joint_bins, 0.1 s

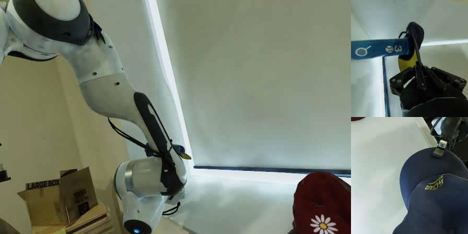R joints -20 31 14 -141 151 84 -90, 631 72 221, 89 35 30, -26 -17 95, 6. Camera 45 -457 344, 79 61 2, 59 -76 -25

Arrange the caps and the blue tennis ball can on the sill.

128 128 128 128 128 128 128 1
